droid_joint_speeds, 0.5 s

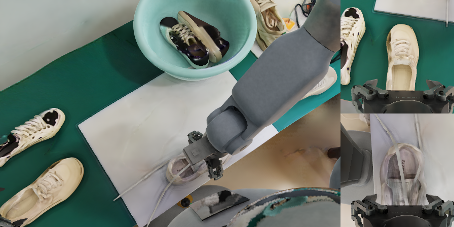R joints -130 -69 64 130 82 -32 10, 224 -68 31, -2 14 -99, 99 13 0, 103. L joints 68 31 8 -108 -52 -2 38, 293 439 105, 12 -28 -95, -93 -37 -1, 102. Camera 126 66 952, 28 -11 -95, -37 -93 0

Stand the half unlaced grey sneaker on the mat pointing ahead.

[0.00, 0.00, 0.00, 0.00, 0.01, 0.00, 0.01, 0.50, 0.00, 0.00, 0.00, 0.00, 0.00, 0.00, 0.00, 0.00]
